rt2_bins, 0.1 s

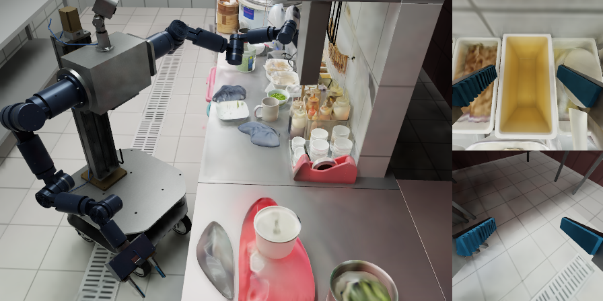R 641 -439 -144, 75 -4 -66, -4 -100 2, 92. L 646 833 97, 48 31 -82, 54 -84 0, 80. Base. Head 41 31. Camera 1302 -944 1108, -44 63 -64, 82 57 0

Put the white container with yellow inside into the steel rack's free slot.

0 128 128 128 128 128 128 1 128 128 128 128 128 128 25 128 128 128 128 128
